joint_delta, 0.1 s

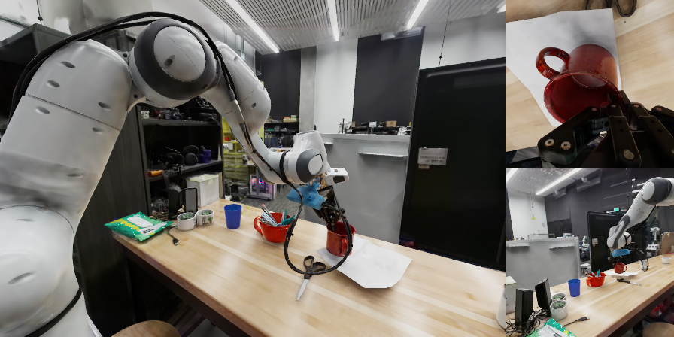R joints -19 24 -3 -108 -12 150 16, 653 -279 113, 23 -24 -94, 48 87 -10, 8. Camera -35 -407 447, 82 54 -19, 55 -84 -1

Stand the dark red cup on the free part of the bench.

R532408481374455525561492
